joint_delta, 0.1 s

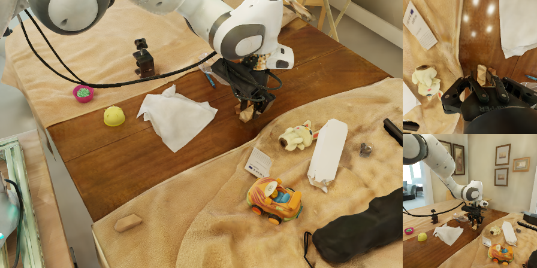R joints -3 42 7 -92 -7 134 -7, 689 32 33, -2 0 -100, -26 97 0, 45. Camera 223 -638 777, 30 63 -72, 90 -43 0

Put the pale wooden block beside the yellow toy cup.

R499523499515498516498501
